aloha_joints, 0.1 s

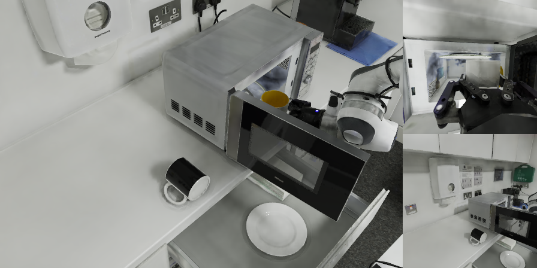R joints -6 4 -13 -141 131 129 -153, 612 -93 113, 93 29 -23, -30 95 0, 81. Camera 93 579 848, 55 -44 -71, -62 -78 0
[-0.103, 0.065, -0.233, -2.463, 2.281, 2.252, -2.665, 0.93]

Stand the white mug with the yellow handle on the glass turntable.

[-0.064, 0.154, -0.215, -2.349, 2.331, 2.287, -2.656, 0.47]
